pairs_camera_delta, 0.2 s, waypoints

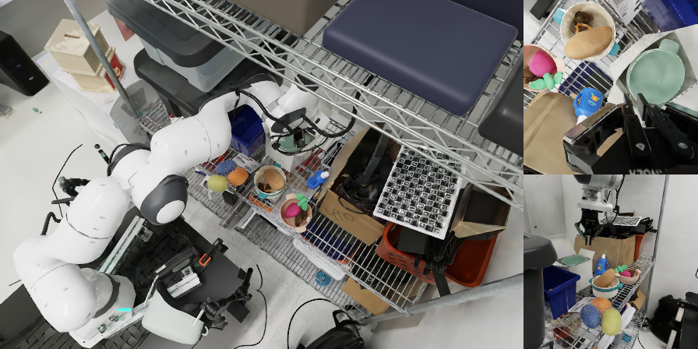R 123 -121 1213, 1 36 93, -12 -93 36, 15. Camera 1251, -2 -45 -89

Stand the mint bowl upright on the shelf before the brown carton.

position x=-1 y=+0 z=+4 rotation rx=-0.1 ry=+0.0 rz=+0.1 grip=-1
